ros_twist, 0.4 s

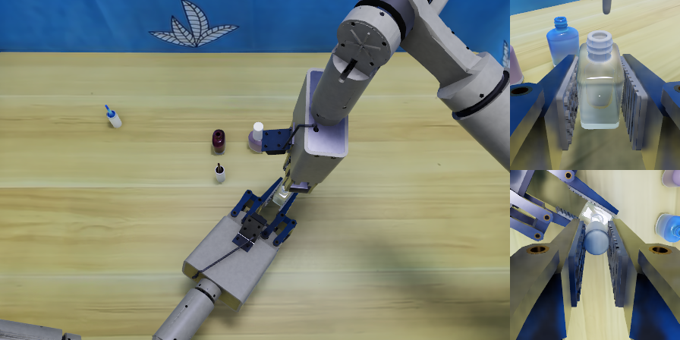R 483 -119 147, 0 9 -100, 100 -8 -1, 14. L 482 -114 51, 77 -55 -33, -58 -81 0, 22. Camera 271 -55 777, 33 -2 -95, -1 -100 2

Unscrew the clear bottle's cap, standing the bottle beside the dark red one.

right_twist: {linear: {x: 0.068, y: 0.033, z: 0.153}, angular: {x: 0.00, y: 0.29, z: -0.73}}
right_gripper: {position: 0.000}
left_twist: {linear: {x: 0.073, y: 0.058, z: 0.065}, angular: {x: 0.00, y: 0.00, z: 0.38}}
left_gripper: {position: 0.012}
